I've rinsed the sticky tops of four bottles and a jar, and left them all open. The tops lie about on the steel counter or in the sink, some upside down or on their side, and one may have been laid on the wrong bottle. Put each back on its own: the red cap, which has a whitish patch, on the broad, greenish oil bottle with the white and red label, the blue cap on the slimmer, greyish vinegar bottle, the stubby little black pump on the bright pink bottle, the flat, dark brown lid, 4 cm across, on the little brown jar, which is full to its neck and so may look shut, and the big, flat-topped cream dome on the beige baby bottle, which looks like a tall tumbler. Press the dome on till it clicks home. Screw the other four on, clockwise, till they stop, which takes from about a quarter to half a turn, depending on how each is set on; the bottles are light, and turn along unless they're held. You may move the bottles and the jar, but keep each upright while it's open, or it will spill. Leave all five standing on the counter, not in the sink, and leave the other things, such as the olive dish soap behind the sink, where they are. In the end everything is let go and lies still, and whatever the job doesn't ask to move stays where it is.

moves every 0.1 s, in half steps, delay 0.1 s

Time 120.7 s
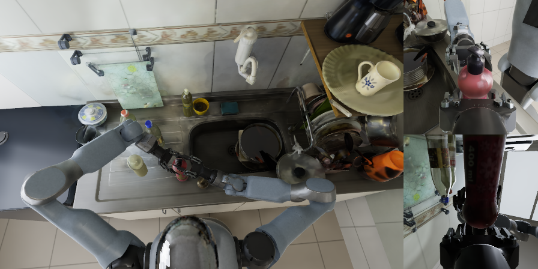C564 R469714329411465529469499405046e619706287 L479741323566564461451499413058e382653284

R502500504 L499498510
L500498506
L500498504
L500498504
L498500504
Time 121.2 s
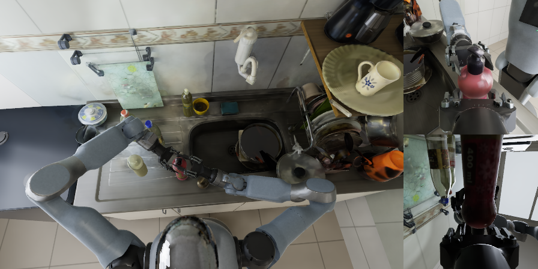C564 R469714330411465529469499405046e619706287 L479741324565564460448499415058e384653287

hold
hold
hold
hold
R500500500500500500469
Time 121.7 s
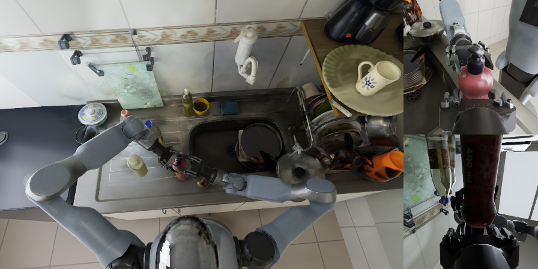C564 R469714330411465529469499405046e619706287 L479741324565564460448499415058e384653287

R500500500500500500469
R502502500500500500478
R502502504498502500488
R502502504498502500488
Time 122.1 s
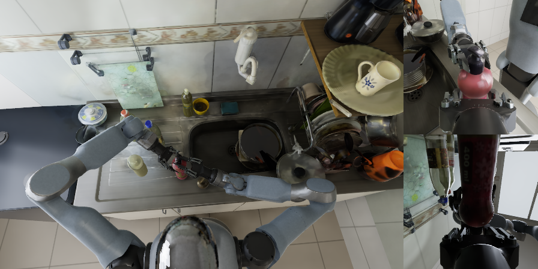C564 R469714329411465528470499405029e619706287 L479741324565565460448499414058e384653287

R502502504500500500488
R502502504
R502502504
hold
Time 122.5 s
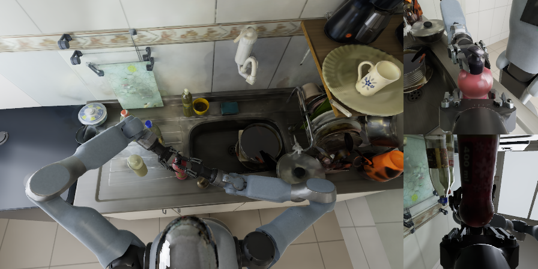C564 R469714329411465528470499404028e619706287 L479741324565565460448499414058e383653286

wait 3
L502500500500486500490
L504500500500472500490
L504498500498452500490
L506498500498438500490
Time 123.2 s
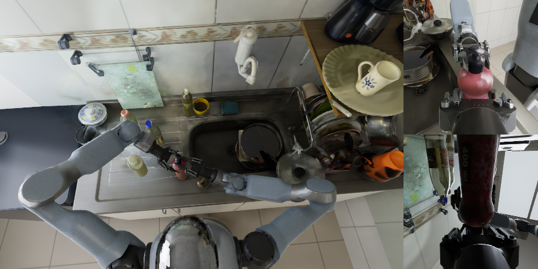C564 R469714330411465528470499405029e619706287 L479741326572565475467499405058e378653277

L506498496500434500490
R496502494 L509498493500436500484
R496502494 L509498489500454498485e454536422
R497502492 L509498487498470498485e468534449
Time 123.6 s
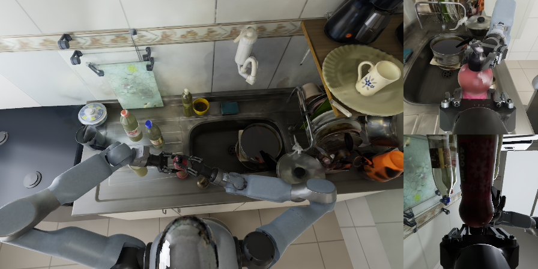C564 R470714330411464529469499405030e619706287 L479741328576565510513500401054e367656260

R496502494 L509498489498486498490
R497502492 L509498489
R496502494 L509498491
R496500494 L509498491
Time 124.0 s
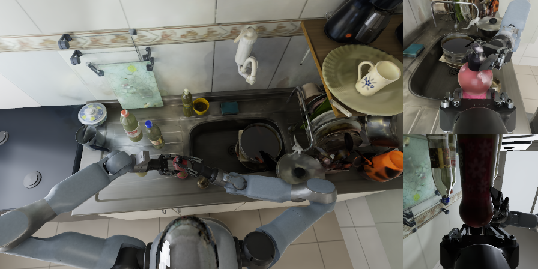C564 R470714330411464529469499405029e619706287 L479741328575565515520499402054e364659255

R496500494 L509498491
R496502494 L509498491
R496502494 L509498491
R496500494 L509498491
R494500494 L509498491
R494502494 L509498491
R496502494 L509498491
R496500494 L509498491
R496500494 L509498491
R494498494 L509498491
R494496494498496500490 L509498491
R496492494 L509498491
R496490494 L507498490
R496492494 L507498490
R496492494 L507498490
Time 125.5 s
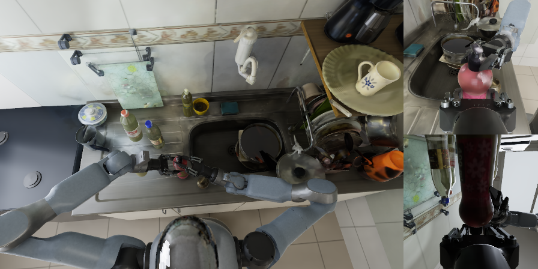C564 R470714330411465528470498405029e620706286 L479741328575564515520499402054e364659255

R496492494e498490506 L507500490
R496492494e498490506 L507500490
R496492494 L507498490
R496492494 L507500492
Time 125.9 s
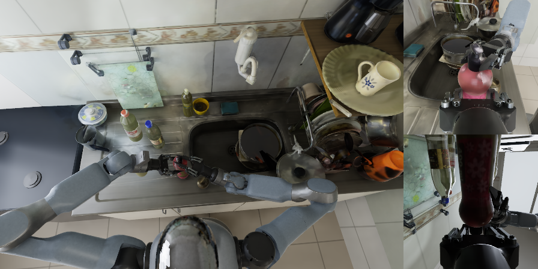C564 R470714330410466528470499405029e620705287 L479741328575564515520499402054e364659255

R496492494 L507500492
R496492494 L507500490
R496492494 L507498490
R496492494 L507500492
R496492494 L507500492
R496492494 L507498492
R496492494 L507498492
R496492494 L507500492500502500540
R496492494 L507500490500502500540
R495492492 L504498494500502500535
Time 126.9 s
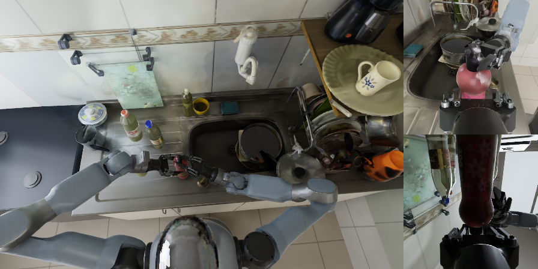C564 R470714331411466529470498405029e620705287 L480741327575564514519499402071e364659255

R495490490 L496502506500500502516
R497492492 L495502508500498502505
R499494492 L496502506
R498494494
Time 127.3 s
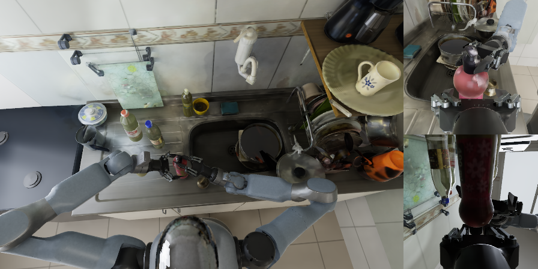C564 R469714330411466528470498405029e619705287 L480740327575564513518499402095e364659255

R498496496
L486490499
L474480496
L454462495
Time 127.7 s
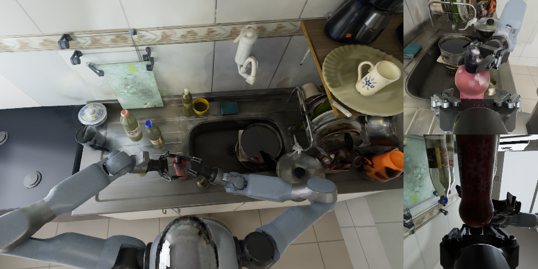C564 R469713330410465528471499404029e619705287 L479739326575565513518499402095e363660252

L436448491
L428442493
L428446493
L444462496
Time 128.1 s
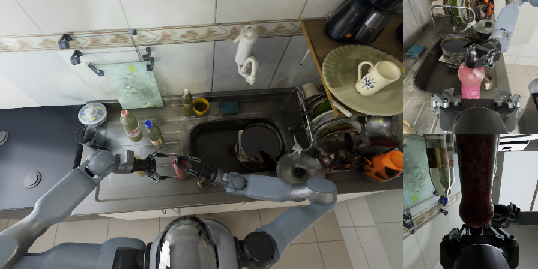C564 R469713329410465528471499404029e619705287 L466729323575565512518498402095e358668240

L460476501
L480490500
L494496502
hold
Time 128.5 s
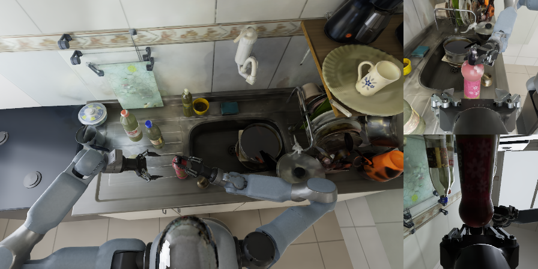C564 R469713329410465528471499404029e619705287 L459725323575564514519499402095e356675234

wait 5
R500506500
R500514500
R502512502
R502506504
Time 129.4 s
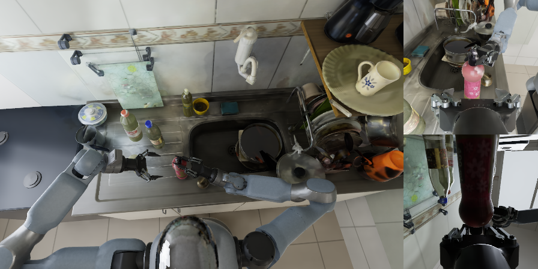C564 R469714329411465528471499404029e619706287 L459725323575565513519499402095e356675234

R502506504
R502506504
R502506504
R502506504
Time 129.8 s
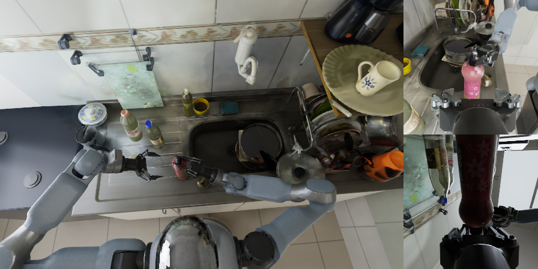C564 R469714329411465527471499404029e619707287 L459725323575565513519499402095e356675234

R500506502
R500504502
R500504502
R500504502
R500504502
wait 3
R500502500500500498540
R500502500500500498540
R502500500500500500532
R500496498502498502513
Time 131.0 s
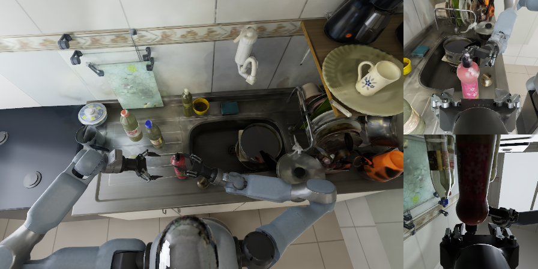C564 R469715330410466528471499404061e619707287 L459725323575565513519499402095e356675234

R500496496
hold
R500496498
hold
hold
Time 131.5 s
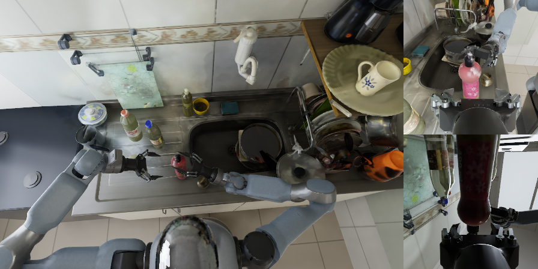C564 R469715330410465527471499404068e619707286 L459725323575565513519499402095e356675234

hold
R508496497
R516492495
R529484490
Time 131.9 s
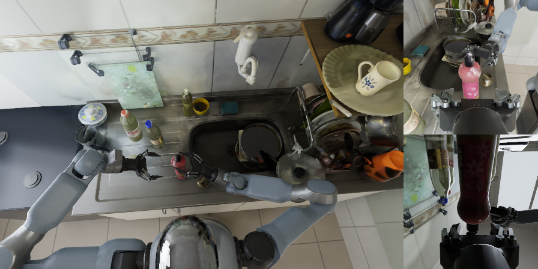C564 R470714329410465527471500404068e620706285 L459725323575565513519499402095e356675234

R539478487
R541476487
R539476487
R527482490
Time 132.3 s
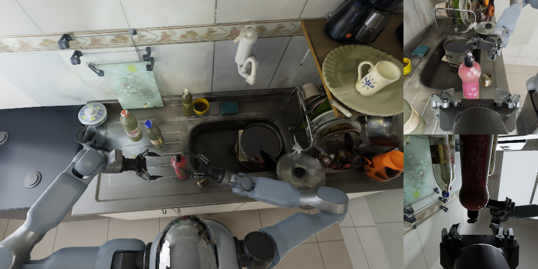C564 R479710327410465527471499404068e626703276 L459725323575565513519499402095e356675234

R517488493
R506494496
hold
hold
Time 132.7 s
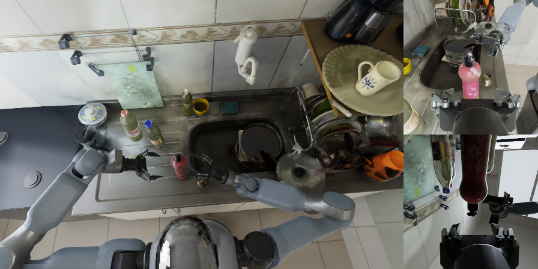C564 R481709326410465527471499404068e628701272 L459725323575565513519499402095e356675234

hold
hold
hold
hold
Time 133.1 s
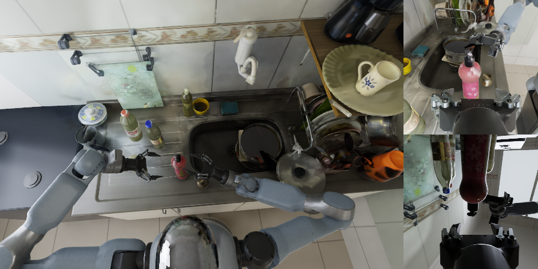C564 R481709326410465527471499404068e628701272 L459725323575565513519499402095e356675234

hold
hold
hold
hold
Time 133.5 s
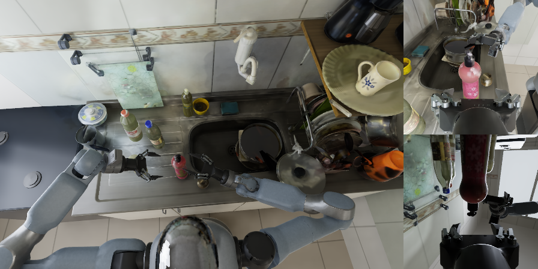C564 R481709326410465527471499404068e628701272 L459725323575565513519499402095e356675234

hold
hold
hold
hold
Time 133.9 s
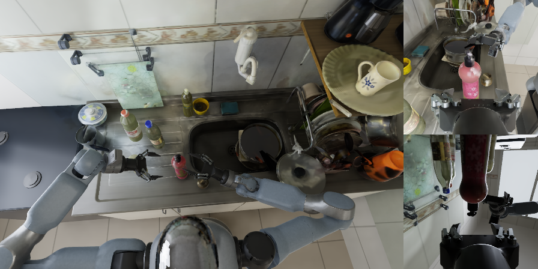C564 R481709326410465527471499404069e628701272 L459725323575565513519499402095e356675234

done
